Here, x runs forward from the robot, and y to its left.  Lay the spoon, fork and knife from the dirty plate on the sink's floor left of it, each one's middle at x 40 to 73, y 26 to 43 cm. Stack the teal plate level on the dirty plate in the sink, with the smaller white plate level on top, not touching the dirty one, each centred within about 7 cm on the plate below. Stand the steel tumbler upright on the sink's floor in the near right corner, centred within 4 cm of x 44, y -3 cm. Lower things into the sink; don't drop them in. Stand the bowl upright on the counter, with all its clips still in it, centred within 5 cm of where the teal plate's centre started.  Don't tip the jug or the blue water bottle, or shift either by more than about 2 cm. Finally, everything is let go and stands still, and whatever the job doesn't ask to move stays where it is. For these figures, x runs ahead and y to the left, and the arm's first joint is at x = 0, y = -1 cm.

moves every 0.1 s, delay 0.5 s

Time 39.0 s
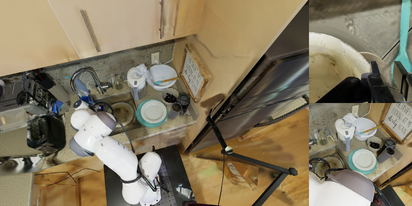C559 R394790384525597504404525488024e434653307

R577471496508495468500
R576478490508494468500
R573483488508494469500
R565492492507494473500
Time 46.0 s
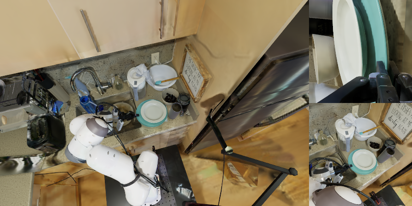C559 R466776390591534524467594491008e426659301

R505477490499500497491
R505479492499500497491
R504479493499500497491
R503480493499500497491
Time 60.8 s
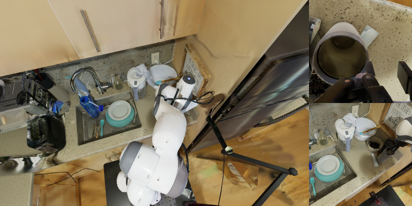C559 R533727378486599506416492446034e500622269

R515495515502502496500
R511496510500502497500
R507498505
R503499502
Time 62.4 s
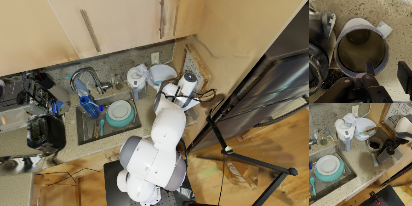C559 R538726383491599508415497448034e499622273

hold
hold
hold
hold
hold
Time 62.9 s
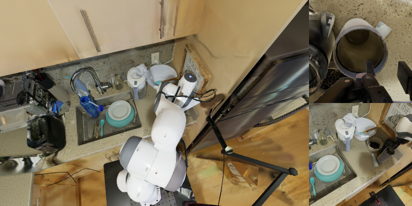C559 R537725383490599508415496448034e499622273

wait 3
R499504500
R498507499500500498500
R497516498500500497500
R496522499501500496500
R495529501501500496500
R494533503501500496500
R496533506501500497500
R498533508
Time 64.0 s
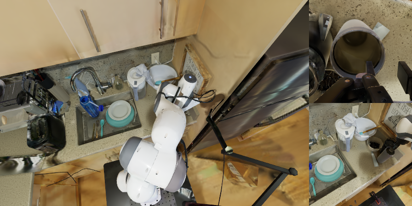C559 R537727382490599507415496448034e499622272

R499527509
R499522510
R500515510
R500509509
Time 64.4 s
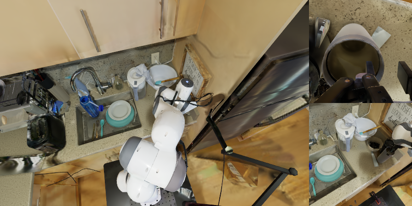C559 R535736380493599508415498448034e499622274

R501506508
R500504508
R500504508501499500466
R500504508501499500466
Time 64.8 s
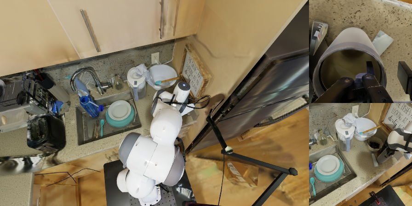C559 R535741381494600508414499448034e498622277

R501504507501499500470
R501503505500499500480
R502502504500500500490
R502501502500500499493
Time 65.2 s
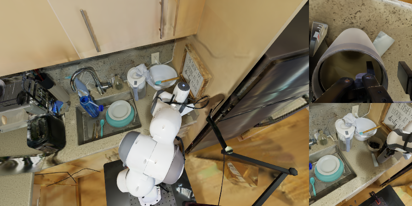C559 R535742381494600508414499448026e498622278

R502501502500500499493
R502501501500500499493
hold
hold
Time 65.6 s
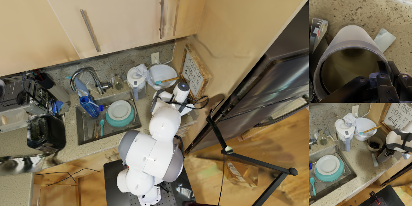C559 R534742382494599509415499448008e498622279

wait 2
R501496499
R501493499
R501485499
R501478499
R501475499
R499472498
R498475496
R497479495
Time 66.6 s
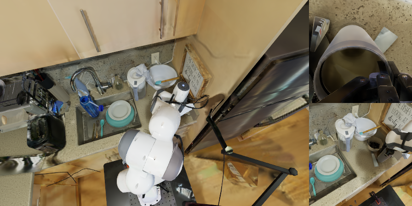C559 R535742383494599509415500447008e497622280

R496482494
R496484494
R496484494
R496484494
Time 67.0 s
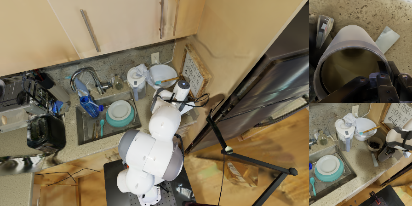C559 R536740384495600509415501447008e498622279

R496485496
R496488497
R497493498
R499499499
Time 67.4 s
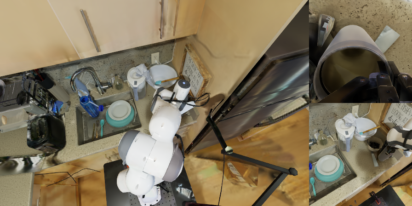C559 R536739384495600508415500447008e498622278

R500503499
R501505499
R500505499
R501505500
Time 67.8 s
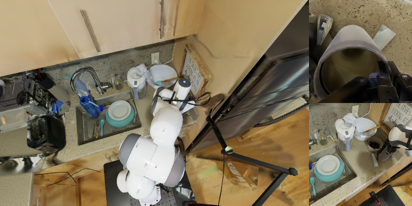C559 R535734383494599509415500448008e499622275

R501504501
R502503502
R502502502
R502501502
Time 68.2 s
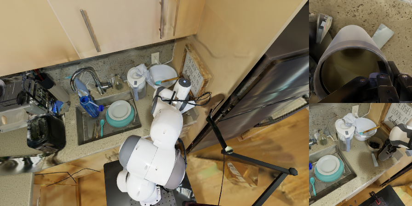C559 R535734382494599509415500448008e499622274

R502500503
R501499503
R501499503
R501499502
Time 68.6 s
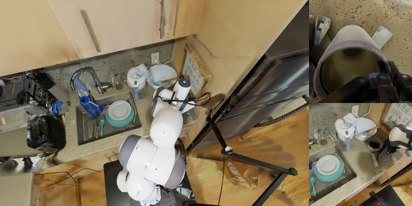C559 R534735382494599508415499448008e499622274

hold
hold
hold
R495499500
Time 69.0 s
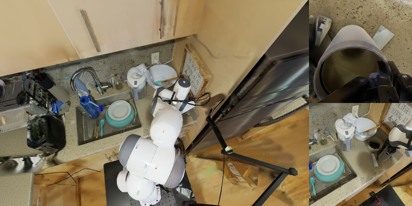C559 R535735382495599508415500448008e499622275

R490499499
R476497497
R464497494
R446496490499500501493
R433495485499500501493
R421494482498500501493
R415494479498500501493
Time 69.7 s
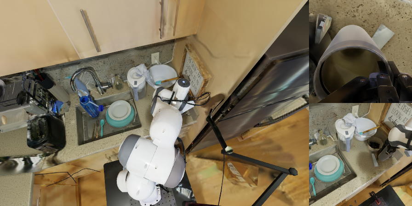C559 R533735383495599509415500447008e498622274

R411495477497501501493
R412496475496501501493
R413497474495501501493
R415497475495500501493
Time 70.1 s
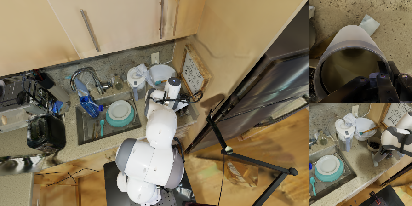C559 R517735383496600507415500447008e497621271

R416498476495501501493
R415498477495501501493
R422502478495502502493
R429506480495502502493
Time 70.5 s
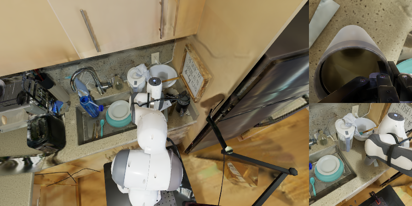C559 R491734380496600504415499447008e495621267

R445517483495502502493
R457526487495502501493
R472540493497502501493
R482551496498502501493
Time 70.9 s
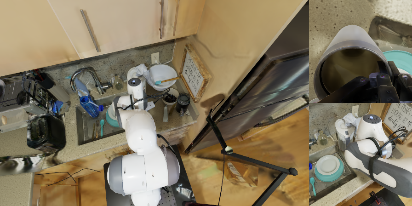C559 R463734375497600501416498446008e492621268

R491561496498502501493
R496568494498502501493
R499570494
R500570494
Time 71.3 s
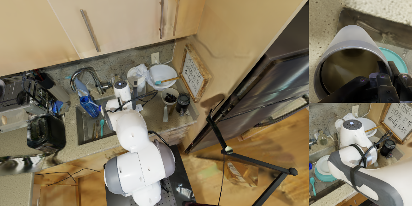C559 R451739372497600499416497446008e489621272

R501564495
R501558495
R501547496
R500538496
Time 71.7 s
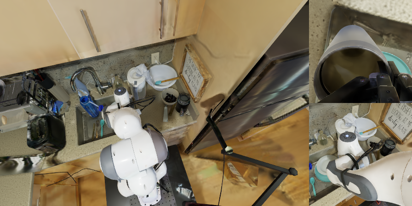C559 R450758372497600499415497448008e483622283

R500526496
R499518497
R499510498
R499506499
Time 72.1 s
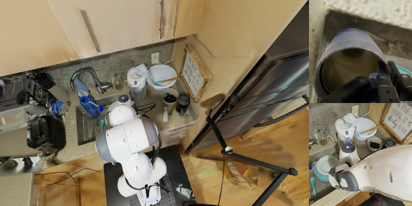C559 R451777371497600498415496448008e476626296

R499502500
hold
hold
hold
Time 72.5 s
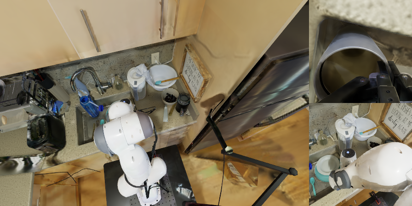C559 R451783370497600498415496448008e473629301

R500500498
R500500498
R500500498499500501524
R500500498499500500524
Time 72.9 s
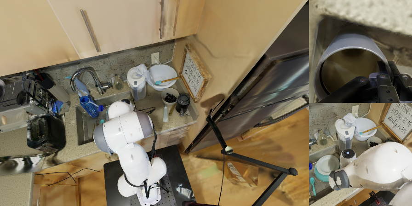C559 R451784371497600498415496448008e472629302

R500500498499500500523
R500501497499500500513
R500501497
R500501497
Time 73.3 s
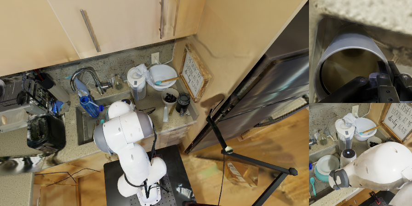C559 R451784371496600498415495448008e472629302

R500501497
R500501497
R500500498
hold
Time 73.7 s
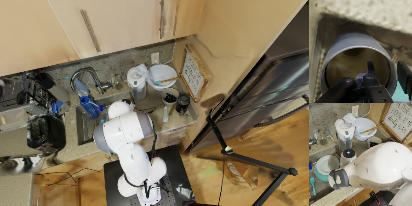C559 R451784371496600498415495448032e472629302

hold
hold
hold
hold
hold
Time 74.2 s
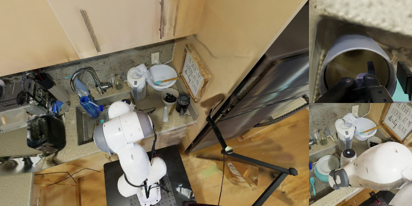C559 R451784370496600497415495448032e472629302

hold
R500495500
R500490500
R501477501
R502465501
R512452505502499499500
R521443508503499497500
R536441514504498495500
R548442517505498494500
R563449524506497492500
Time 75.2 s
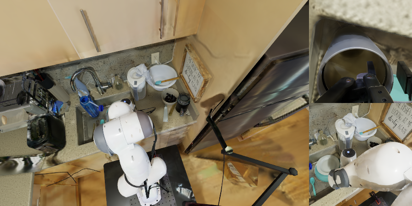C559 R450781370495600496415494447032e474628299

R574456530507497491500
R578465535507496490500
R579472539506495490500
R575480543505494490500
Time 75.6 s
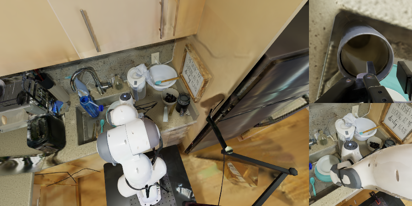C559 R458764375498600499417498444032e482624289

R572487547504494491500
R570496552504495491500
R569503557503495491500
R567508560503496491500
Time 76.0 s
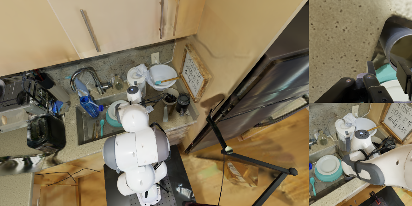C559 R477754384504600506419507442032e487622284

R564511562503496492500
R555511557503497493500
R549511551503497494500
R538509541503498495500
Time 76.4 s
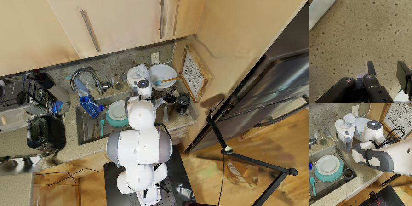C559 R498749398510599511423515438032e488624290

R530507533503498496500
R520505523502499497500
R513504516502499498500
R509503511
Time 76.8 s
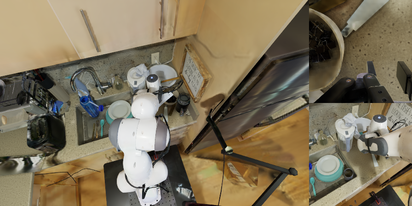C559 R513751411515598513426520436032e487627301

R508502509
R508502508
R508502508
R507503506
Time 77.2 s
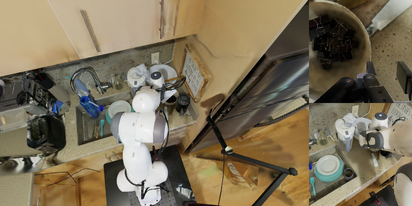C559 R517752416516598514427521435032e486630306

R505503504
R502502503
hold
hold
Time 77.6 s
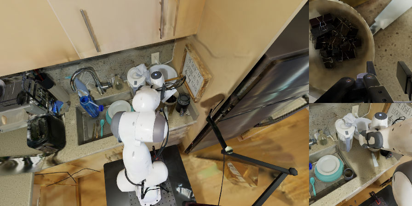C559 R518752417517597515427522435032e486630307

hold
R499499499
R499499499
R499499499
